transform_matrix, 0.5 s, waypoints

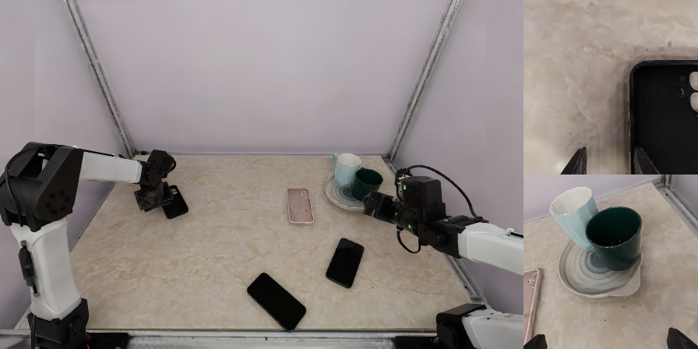R 330 -339 131, 85 2 -53, -13 -96 -24, 91. L 424 366 22, 40 28 -87, 54 -84 -3, 34. Camera -173 1 653, 77 0 -64, 1 -100 1
right matrix: 0.517 -0.131 0.846 0.330 -0.275 -0.961 0.019 -0.339 0.811 -0.242 -0.533 0.131; gripper: 0.091
left matrix: 0.742 0.541 0.396 0.424 0.462 -0.841 0.282 0.366 0.485 -0.026 -0.874 0.022; gripper: 0.034

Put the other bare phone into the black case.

right matrix: 0.517 -0.131 0.846 0.330 -0.275 -0.961 0.019 -0.339 0.811 -0.242 -0.532 0.131
left matrix: 0.770 0.528 0.359 0.381 0.481 -0.849 0.218 0.317 0.420 0.005 -0.907 0.067; gripper: 0.033
